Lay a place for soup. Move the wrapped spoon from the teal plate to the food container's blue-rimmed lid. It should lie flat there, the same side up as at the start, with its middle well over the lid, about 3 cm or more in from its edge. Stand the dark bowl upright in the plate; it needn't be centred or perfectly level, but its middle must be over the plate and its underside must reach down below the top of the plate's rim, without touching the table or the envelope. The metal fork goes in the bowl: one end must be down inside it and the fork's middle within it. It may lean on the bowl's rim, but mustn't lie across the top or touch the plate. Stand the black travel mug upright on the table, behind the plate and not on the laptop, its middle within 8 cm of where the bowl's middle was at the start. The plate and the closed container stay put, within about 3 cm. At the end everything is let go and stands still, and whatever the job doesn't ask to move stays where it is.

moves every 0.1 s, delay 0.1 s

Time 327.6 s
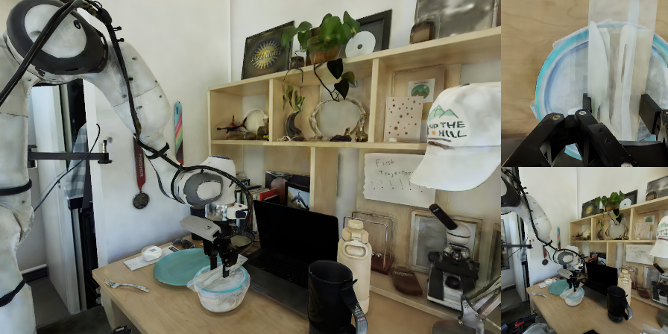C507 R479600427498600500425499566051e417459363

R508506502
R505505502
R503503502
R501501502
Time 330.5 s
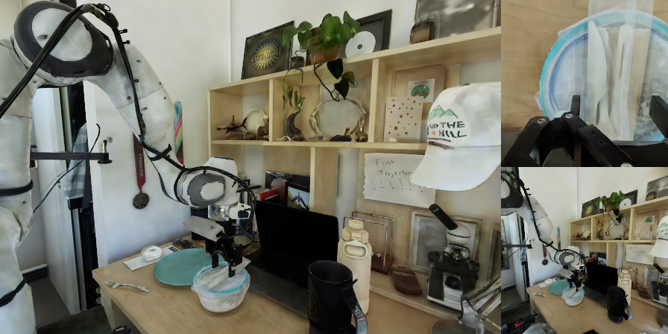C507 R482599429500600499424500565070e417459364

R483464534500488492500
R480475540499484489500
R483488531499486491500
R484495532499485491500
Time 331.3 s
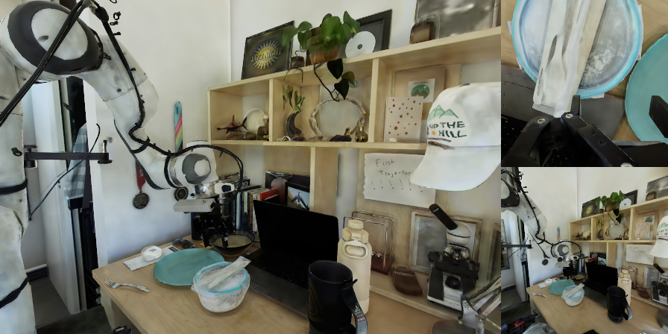C507 R473589447518598497410518540070e411459365

R491505535502486492500
R488508540502485492460
R487509543502483492460
R488508538502486493462
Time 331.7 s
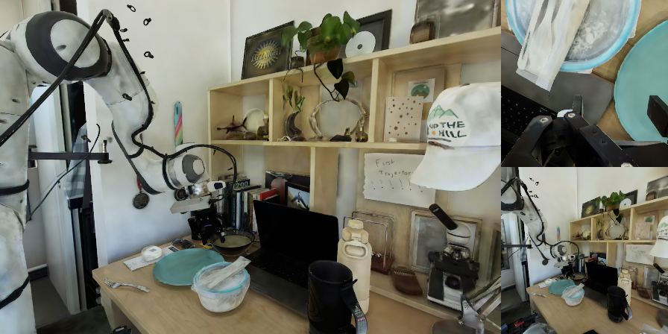C507 R471590457528596499407528525057e412460369

R485510542501485493472
R484511545501483492482
R486510542501485494493
R484513544501485494500
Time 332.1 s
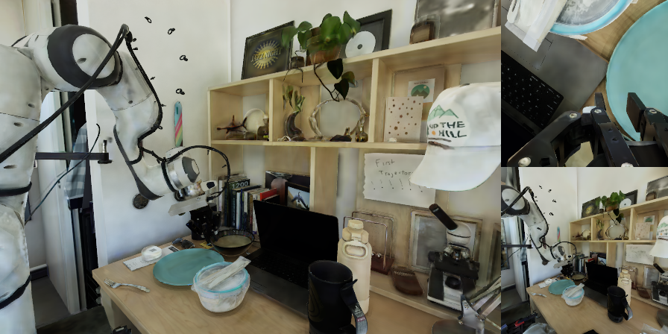C507 R467592467537593502408537511028e414462375

R484514546501484493500
R485513543501485493500
R483515545500483493500
R484516545499483492500
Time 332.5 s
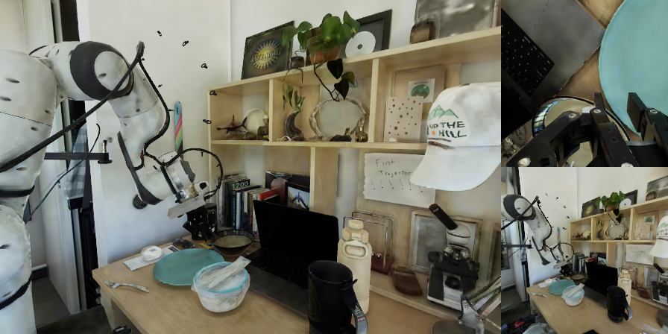C507 R462594479544589508410544496029e416466381

R487514538499485493500
R488514535499487494500
R489512530499488494500
R490510526499489495500
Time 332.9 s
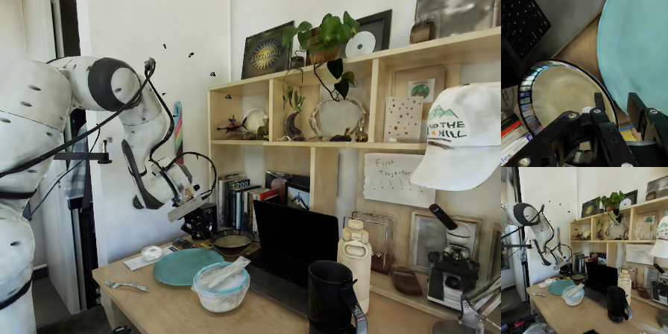C507 R459598489549586515416551483029e417470387

R491509522499491495500
R492508518499493497500
R493507515499494497500
R493506513499494498500
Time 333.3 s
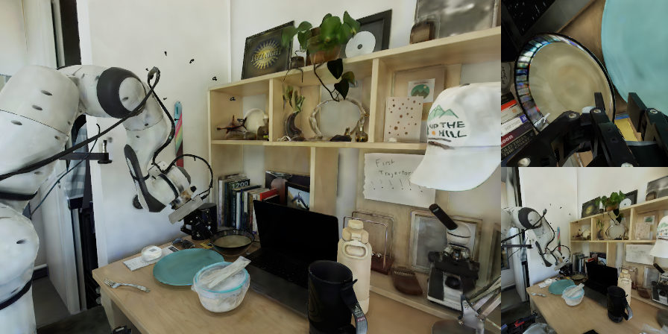C507 R457599495552584518420555476029e417473391

R493506512499495498500
R493506511499495498500
R492506510499495498500
R493505508499496499500
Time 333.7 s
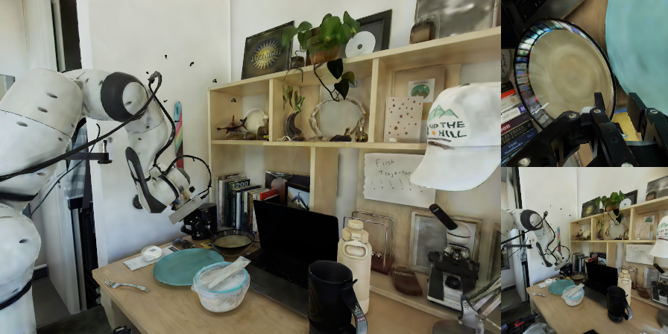C507 R456600498554582520423557472029e417474393

R494505505499497499500
R495504503
R495503502
R495503501
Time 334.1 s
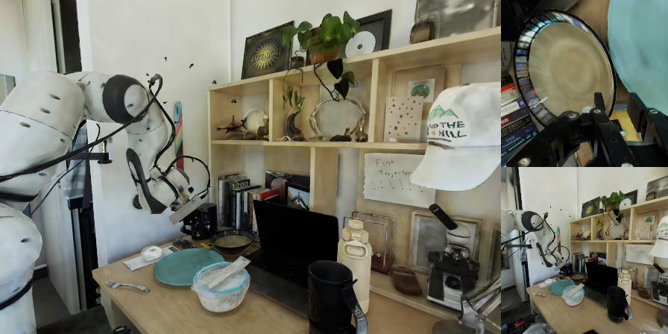C507 R456600499554582520424558471029e417475394

R495503500
R496503500
R497502500
R498502500
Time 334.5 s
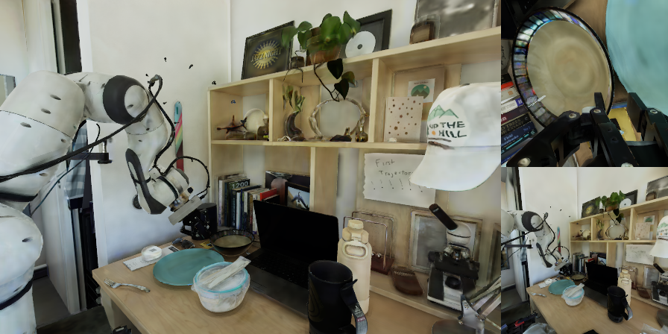C507 R455601499554582520424558470029e417475395

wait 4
R506506504
R512512508
R517520511
R519526513
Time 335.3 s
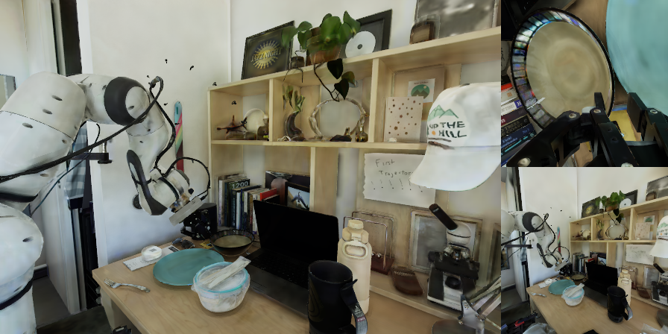C507 R458603500555581520424558470029e418477396

R518529514
R517530514
R513524513
R509518512502499502500
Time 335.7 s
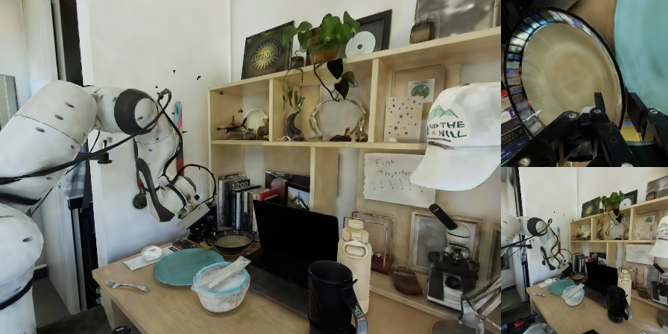C507 R463611501555581519425558469029e421482400

R504511510503499502500
R501505508503500502500
R500501506
R499500504
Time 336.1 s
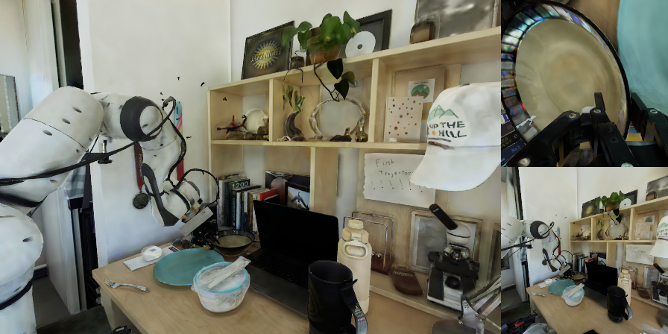C507 R465613503555582519424558469029e422485402

R499500503
R499501503
R499501502502500501470
R500501501501500501470
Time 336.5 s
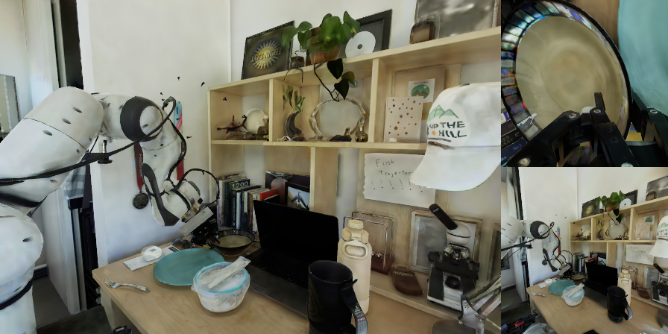C507 R464613504554582520424558470026e422485402

R500501500500500501474
R502500500500500500484
R503497500500500500494
R503496500500500500494
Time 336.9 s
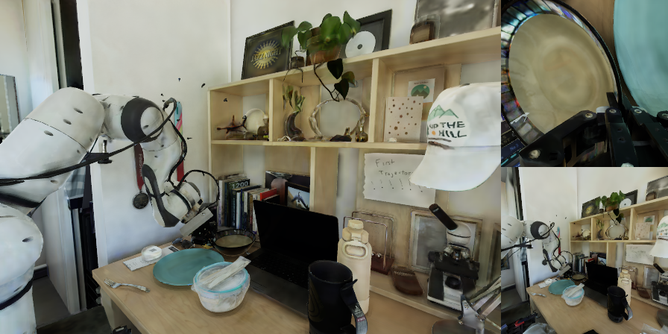C507 R464614504553582521423557470006e423485403

R502496500500500500494
R501497501
R500497501
R499497501
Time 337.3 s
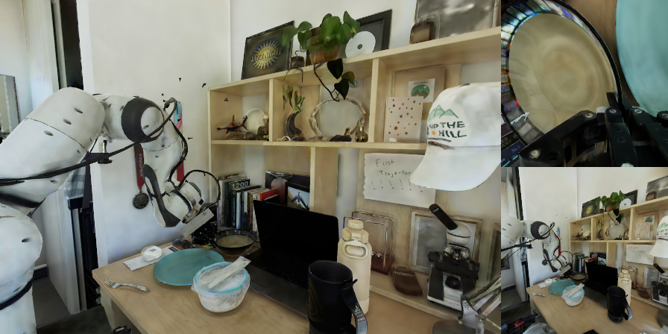C507 R464614504553582521423557471006e423485402

R499497501
R499489501
R499482501
R498469499
R497456496
R495451491
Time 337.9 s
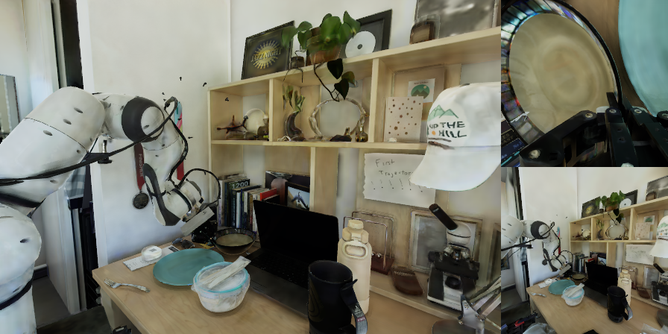C507 R464611505552583522423556470006e423484401

R491452485
R492464481498501498494
R493477480497501498494
R496486482497502498494
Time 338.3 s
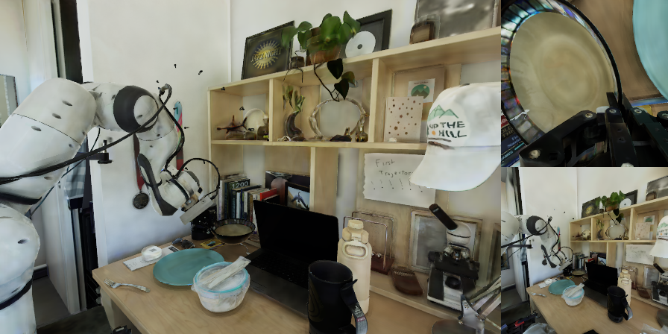C507 R462601505552582524423557470006e421479397

R498491484497502499494
R499492487497502499494
R500491488497502499494
R500490491498501498494
